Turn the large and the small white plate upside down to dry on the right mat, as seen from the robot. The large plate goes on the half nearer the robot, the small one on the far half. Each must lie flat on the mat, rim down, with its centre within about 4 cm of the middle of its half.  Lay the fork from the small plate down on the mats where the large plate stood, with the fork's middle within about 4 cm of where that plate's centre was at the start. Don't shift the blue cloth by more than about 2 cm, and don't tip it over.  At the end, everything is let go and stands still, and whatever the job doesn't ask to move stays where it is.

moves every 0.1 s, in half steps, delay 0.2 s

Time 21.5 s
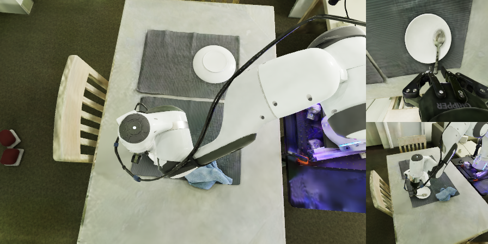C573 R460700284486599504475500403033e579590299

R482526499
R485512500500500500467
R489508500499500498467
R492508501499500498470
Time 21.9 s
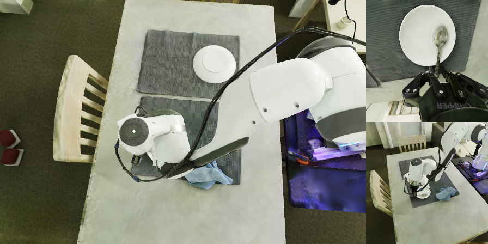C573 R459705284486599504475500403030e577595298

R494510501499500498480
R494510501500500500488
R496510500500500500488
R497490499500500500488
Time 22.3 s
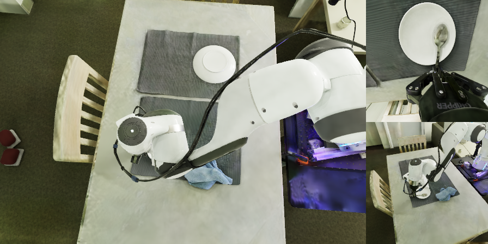C573 R458705284487599504475500403012e577596298

R500470500
R502444499
R504420498
R508428499
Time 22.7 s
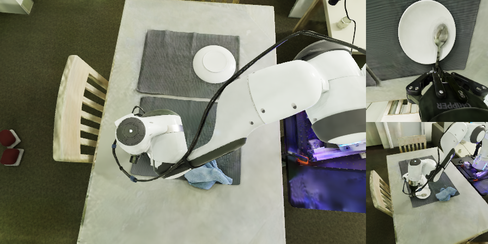C573 R457704284486599504475500403012e577596298

R513442499
R515462500
R518480501
R518486501
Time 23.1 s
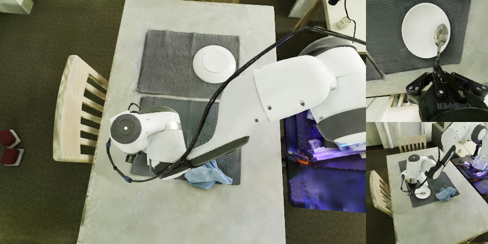C573 R455696284486599504475500403012e577594298

R518486501
R518486501
R518490501
R518496501
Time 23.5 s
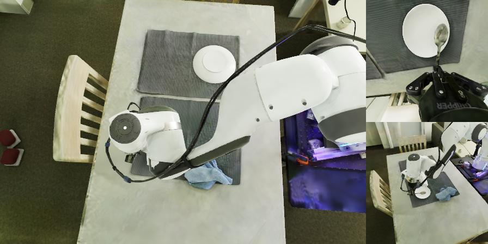C573 R455695284486599504475500403012e578593298

R514502503
R508506503
R501506502
R496504502
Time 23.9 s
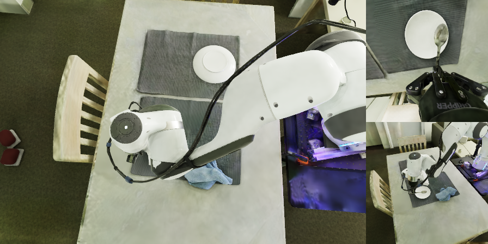C573 R458694284487599504475501403012e578590298

R495502498
R492500497
R494500496
R492500497
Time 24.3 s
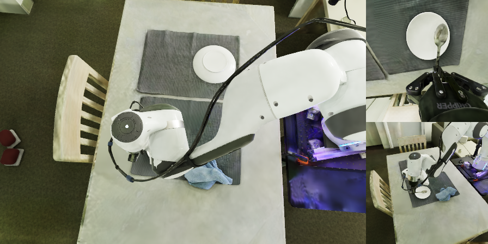C573 R458694284488599504475501403012e579590299

R493500499
R493500499
R493500499
R493502499
R494502501
R496502500
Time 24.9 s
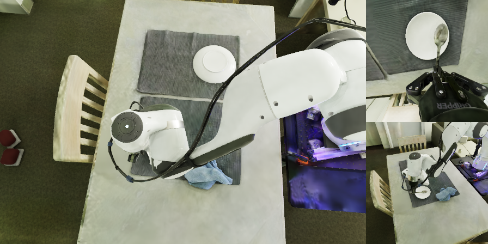C573 R458694284487599504475500403012e579589299

R496502500
R496502500
R507492510500506500490
R515482520500510500490
R543474549500520500490
R571468574499528498490
R608468604501538497490
R637470626500544496490
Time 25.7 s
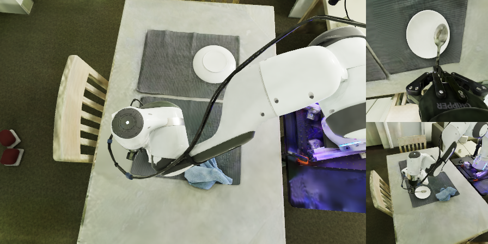C573 R460692290486599504467499406012e581584301

R657478638502546495490
R669484641500546496490
R673496635501546497490
R672504629501546497490
